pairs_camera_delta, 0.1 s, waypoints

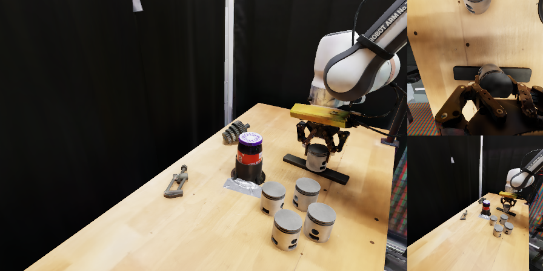R 346 61 737, 6 90 44, -74 -25 63, 58. Camera 475, -3 -88 -48

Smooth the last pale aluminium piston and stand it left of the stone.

position x=-28 y=-9 z=+27 rotation rx=+2.4 ry=-0.7 rz=+2.1 grip=-41
